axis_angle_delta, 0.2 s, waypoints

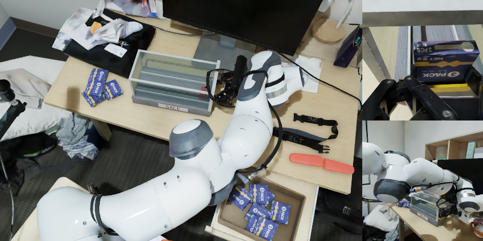R 672 -72 73, -13 81 -57, 99 16 0, 65. Camera 49 -212 1122, 39 17 -90, 40 -92 0

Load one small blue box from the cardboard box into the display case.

position: -0.2 -0.1 0.2; rotation: -0.48 0.26 0.84 0.6; gripper: 6.5
